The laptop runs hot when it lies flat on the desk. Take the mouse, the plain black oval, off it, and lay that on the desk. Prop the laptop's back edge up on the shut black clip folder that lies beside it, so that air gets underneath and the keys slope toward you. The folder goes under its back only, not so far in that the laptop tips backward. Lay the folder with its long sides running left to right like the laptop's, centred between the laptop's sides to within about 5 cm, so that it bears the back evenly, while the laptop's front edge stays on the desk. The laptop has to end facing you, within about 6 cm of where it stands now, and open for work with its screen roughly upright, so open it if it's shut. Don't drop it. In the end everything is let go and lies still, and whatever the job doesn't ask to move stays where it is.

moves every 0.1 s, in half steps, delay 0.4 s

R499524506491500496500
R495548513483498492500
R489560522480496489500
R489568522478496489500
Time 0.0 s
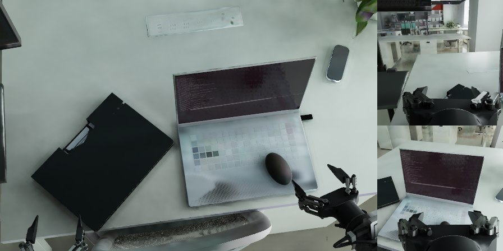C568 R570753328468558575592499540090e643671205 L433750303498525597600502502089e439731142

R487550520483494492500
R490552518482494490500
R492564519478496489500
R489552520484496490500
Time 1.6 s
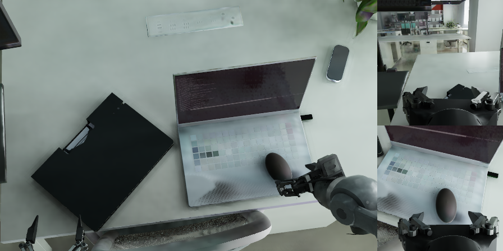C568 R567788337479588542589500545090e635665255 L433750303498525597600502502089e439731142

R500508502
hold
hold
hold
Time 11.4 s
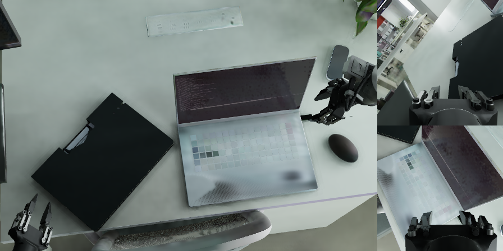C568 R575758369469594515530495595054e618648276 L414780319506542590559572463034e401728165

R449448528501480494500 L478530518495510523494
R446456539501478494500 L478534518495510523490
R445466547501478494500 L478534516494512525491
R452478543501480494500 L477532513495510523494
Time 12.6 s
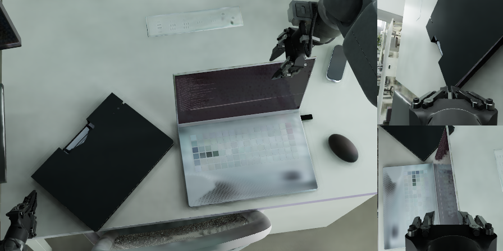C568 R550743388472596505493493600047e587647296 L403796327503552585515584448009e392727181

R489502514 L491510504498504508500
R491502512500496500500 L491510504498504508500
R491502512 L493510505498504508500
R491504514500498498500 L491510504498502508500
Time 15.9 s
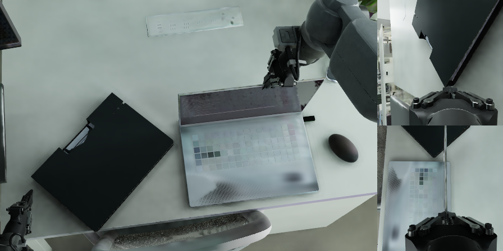C568 R548752379474597502486494599005e590645294 L400802329500554584500584446000e391727185

R491470504
R492482507
R492482508
R492482508
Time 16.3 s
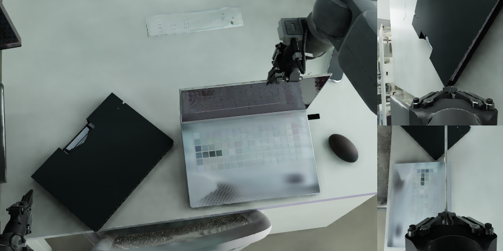C568 R548743377474597502485494599005e592641292 L400802329500554584500584446000e391727185

R492484507
R492488507
R493492505
R495496503
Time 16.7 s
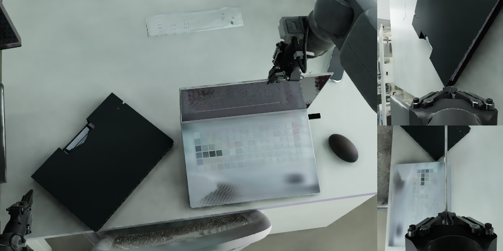C568 R548743377474597502485494599005e592640292 L400802329500554584500584446000e391727185

R497496503
R497498503
hold
hold
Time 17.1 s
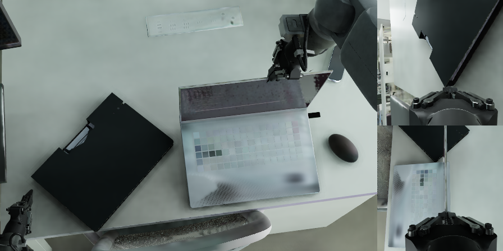C568 R548741378474596502485494599005e592640292 L400802329500554584500584446000e391727186

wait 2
L498514510
L496530518
L496540520
L491544521498502500500
L499526522
L503510525
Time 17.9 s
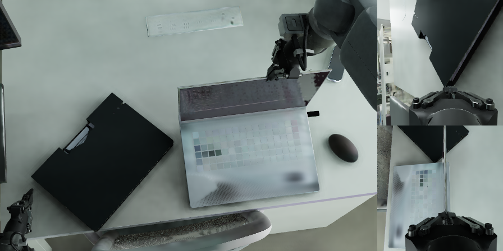C568 R547741378473596502485493599004e592640292 L400804331501554584500584446000e393729187

L515500534
L520500539
L526500551500502500500
L536498561
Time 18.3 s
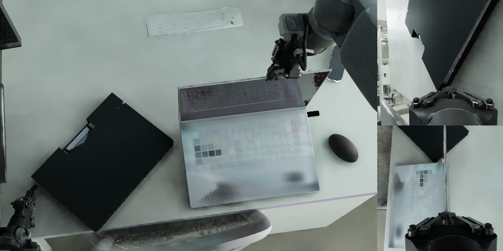C568 R547741378473596503485493599004e592640292 L400809336502555584499584445000e396732193

L526496542
L526496540502504500500
L530502552
L528498541
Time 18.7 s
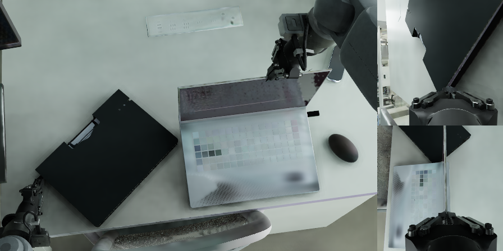C568 R547741378473596503485493599004e592640292 L405810346502555583499583445000e399735201

L530498541500504500500
L530502550
L528498541
L532498540500504498500
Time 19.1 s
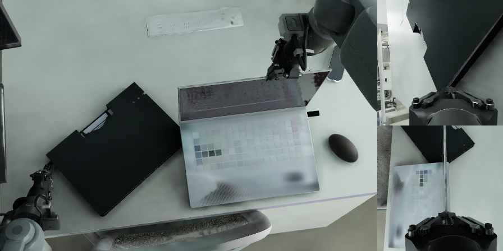C568 R547741378473596503485493599004e592640292 L411810355504554584497584446000e404737210

L532502548
L530498539500504500500
L535498538
L533502546500504500500
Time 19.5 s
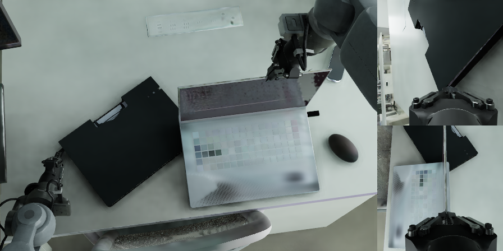C568 R547741378473596503485493599004e592640292 L416810362505555584496584445000e408738218

L533498538
L533498536500504500500
L535504545498506500500
L535498536
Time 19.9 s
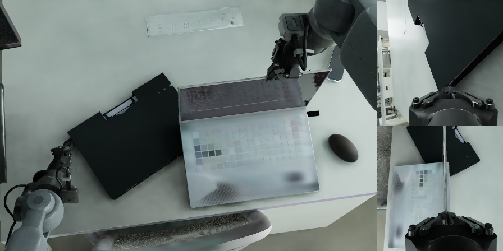C568 R547741378473596503485493599004e592640292 L424809373508554584495584446000e413738227

L533496536500504500500
L538504541500506502500
L535500534500506500500
L537500535500506500500
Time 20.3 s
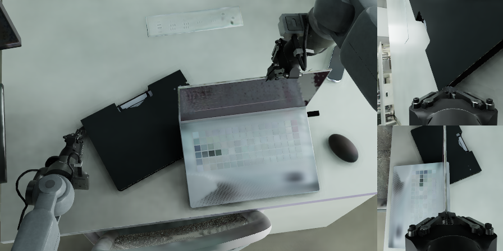C568 R547741378473596503485493599004e592640292 L431809380511554583494584446000e418737235

L540504542500506500500
L536500532
L533500528500506500500
L525504526
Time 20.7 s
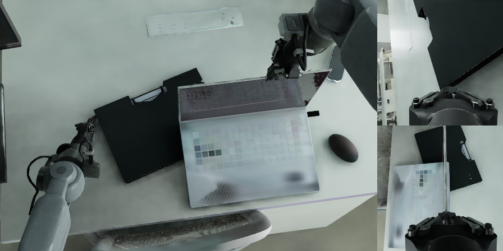C568 R547741378473596503485493599004e592640292 L436810387513555583491584446000e423734243

L533502528498504500500
L526500520e517476534
L515502516500504500500e510478527
L513504513
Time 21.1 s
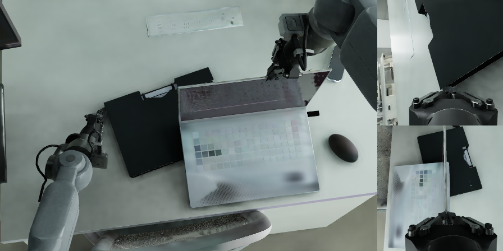C568 R547741378473596503485493599004e592640292 L444810394516554582489584447000e429730251

L516502510
L518500510500504500500
L514500509
L512500509
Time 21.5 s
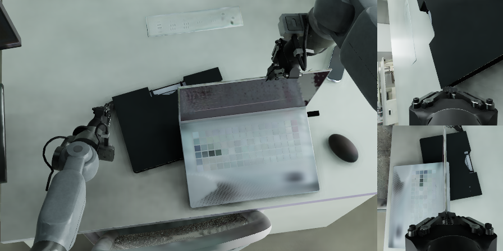C568 R547741378473596503485493599004e592640292 L448810398518554582488584447000e433726258

L514500509
L515500507500502500500
L509500504
hold
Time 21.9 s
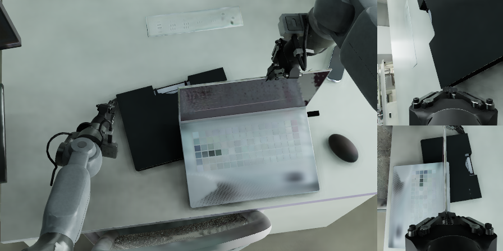C568 R547741378473596503485493599004e592640292 L451810400519554582487584447000e437724261

hold
hold
hold
L513502499498502500500
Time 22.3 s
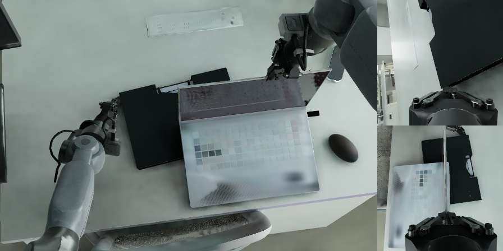C568 R547741378473596503485493599004e592640292 L452809401520554582487584447000e439722264

L523502499498504500500
L531500501
L531500501500504498500
L516500475
L497500448
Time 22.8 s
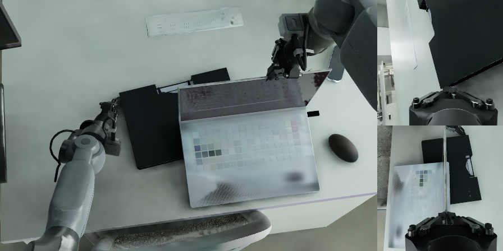C568 R547741378473596503485493599004e592640292 L454810401520555581486583447000e439722263

L505500431
L521494433
L530488439
L520492437e450520440
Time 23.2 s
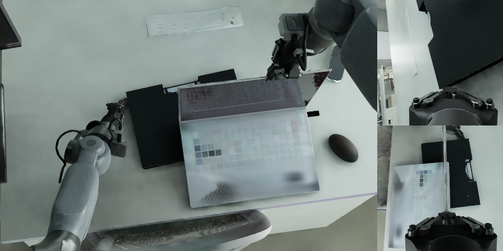C568 R547741378473596503485493599004e592640292 L456811396522556580485583446000e436727258

L515496432e449516442
L518500436
L527500453
L526498467500502500500
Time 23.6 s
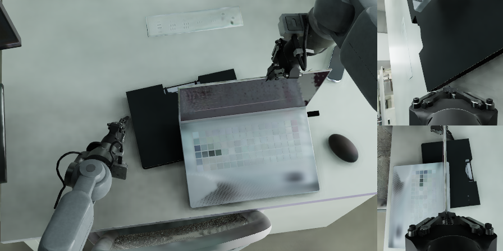C568 R547741378473596503485493599004e592640292 L459810381522555581486584447000e424736241

L528498494500504500500
L526502514500504500500
L538500533500506500500
L548498541500508500500
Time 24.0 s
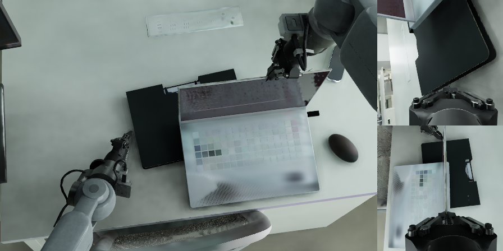C568 R547741378473596503485493599004e592640292 L464809373523554581485584448000e420738236

L550498544500508500500
L546500541500508500500
L547502539500510500500
L545502537500510500500e537470555
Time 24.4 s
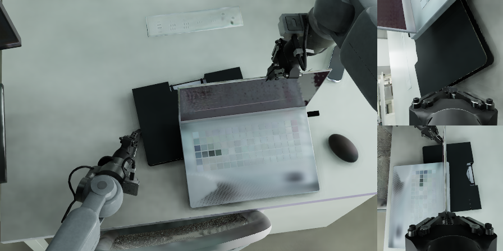C568 R547741378473596503485493599004e592640292 L471810378526555579483584448000e425737240

L526502522e519476537
L520502519500506502500
L526504520500508502500
L530500521500508500500
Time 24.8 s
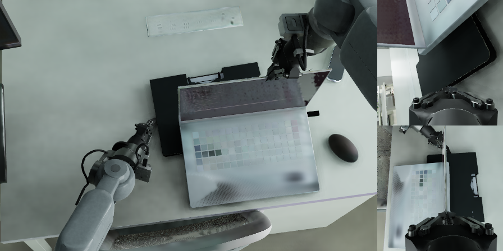C568 R547741378473596503485493599004e592640292 L483809386533554577480584450000e433733251

L520498513
L510502510500502500500
L514502509
L517500508498504500500
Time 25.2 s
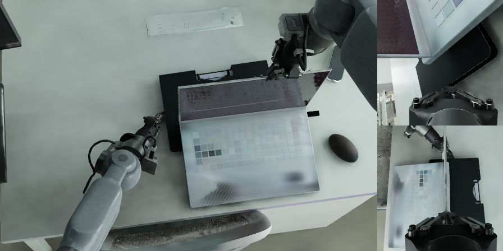C568 R547741378473596503485493599004e592640292 L488810390536554576477584451000e438729256

L517498508e512484519
L510498510
L512500509502502502500
L515500507
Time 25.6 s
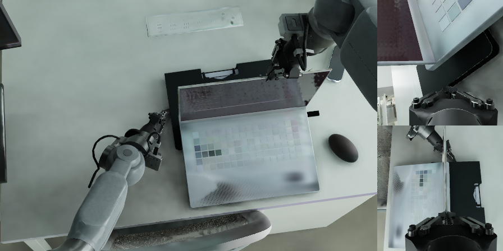C568 R547741378473596503485493599004e592640292 L491810391538555574476584451000e442726260

L509498504
hold
hold
hold
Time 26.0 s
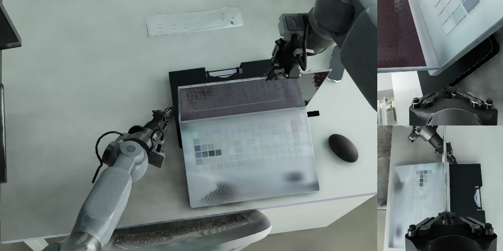C568 R547741378473596503485493599004e592640292 L493810393539555574477584451000e444724262

hold
R500510510496500499496 L480494487500502500514
R498522520492500498496 L458488475500502500505
R495526521490500498496 L447478460500500500514
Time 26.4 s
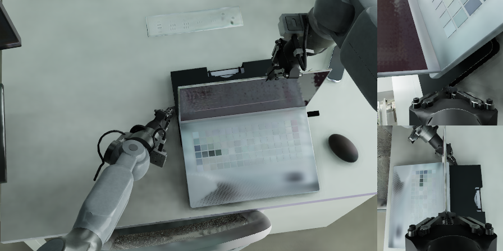C568 R547741378473596502485494599004e590642293 L493809393539555574475584451001e440724262

R494526517492500498496 L459468452500500498511
R495526513493500496496 L477456454501502496510
R496524509 L475454454500502498523e416492461
R497522505 L469454452500502498521e418488462
R497520503496500499496 L468456450500502500513
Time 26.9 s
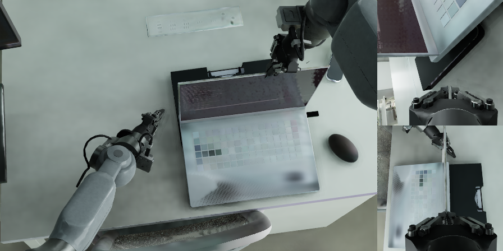C568 R547744382474597498486498599005e584646297 L483806387538555574474583451014e427725257

R498514500 L485472468
R498514500 L485472466500502498521
R498514498 L474466460500500500521
R498514498 L460466460500498502514
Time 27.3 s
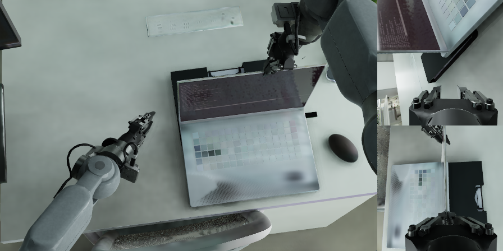C568 R546747385475597496486501599005e579651299 L476797378539555574475583451036e411724249

R498512498e480508506 L479470467
R498512498e481504504 L486478472500502498516
R499512496 L483484476500500500515
R499512496 L484486480500500500510
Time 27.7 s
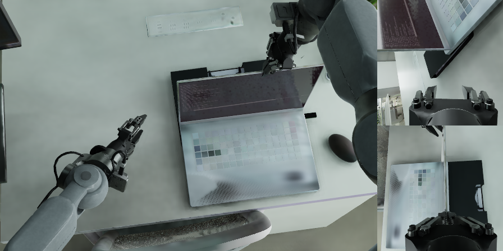C568 R546749385475597495486501599005e576653300 L471790370539555574474584451056e401722242

R499510496 L489488483
R499510496 L488492487
R499512494 L488494487
R499512494 L488494487
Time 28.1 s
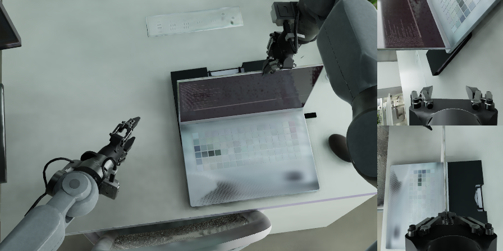C568 R546749386475597495486501599005e575653300 L468786366539554574475584452071e396720238

R499510494e489506504 L487494487
R499510496e489506504 L488496489
R499512494e489508504 L491498494
R499510494 L493502496
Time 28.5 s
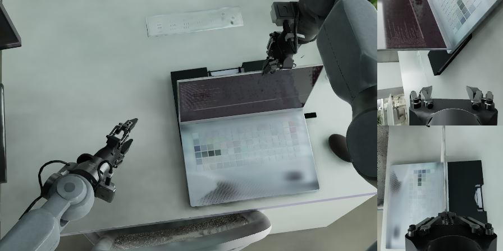C568 R546749386475597495486501599005e575653300 L467784365540554574475584452071e394719236

R499510494 L495504497
R499510494e493510503 L495504497
R499510496 L497502497
R499510496
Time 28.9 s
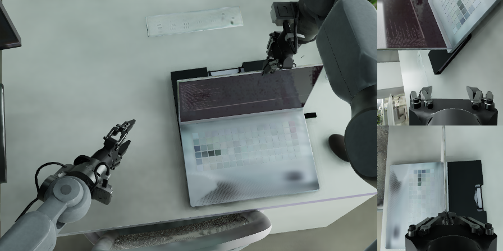C568 R546749386475597496486501599005e575652301 L466783364540554574475584452071e393719235

R499510494
R499508494
R499508494
R499508494496500499530
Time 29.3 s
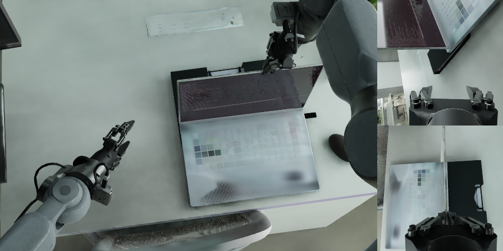C568 R546749386475597496486501599005e574653301 L466783363539554574475584452071e393719235

R499508494496500499530
R500510492496500499523
R504508491498500500507
R505504495
R507500497
R504500501
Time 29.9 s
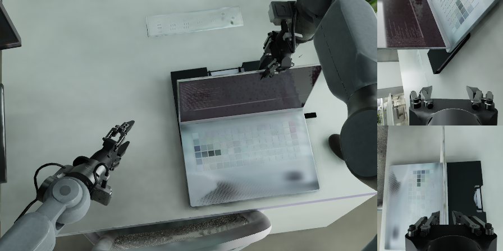C568 R545749386475597495486501599032e574653301 L466783363539554574475584452071e393719235

hold
R506478501
R512456503
R521430505506500501505
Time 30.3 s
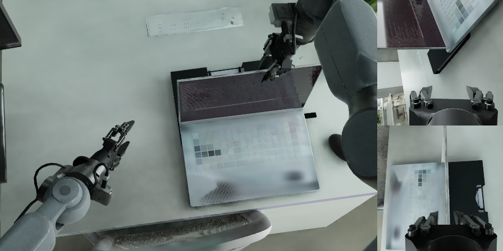C568 R546750385475597495486502599033e574653301 L466783363539554574475584452071e393719235

R529420500510500500505
R538438476516502501523
R535460461520500504521
R534474448513500505514
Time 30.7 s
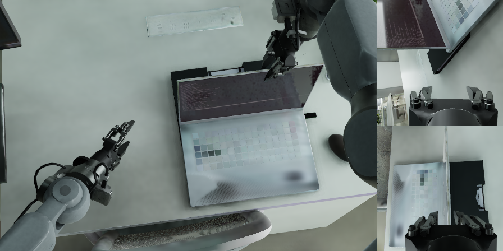C568 R548743385475597495485501599034e578648298 L466783363539554574475584452071e393719235

R525480458511500505500
R517484469512500503515
R516488475510500502514
R511488478505500503509
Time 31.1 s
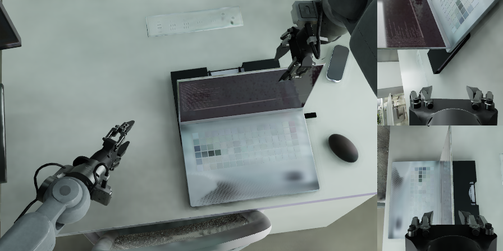C568 R555734379474596506486490599056e591634289 L466783363539554574475584452071e393719235

R510490484505500503500e519484478
R508492490e515484479
R509494488504500501500
R508494490506500501500
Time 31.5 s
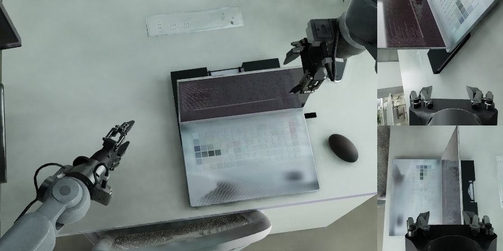C568 R558732374473595513486483598070e602628281 L466783363539554574475584452071e393719235

R507494487506500501500
R504494493
R500496498
hold
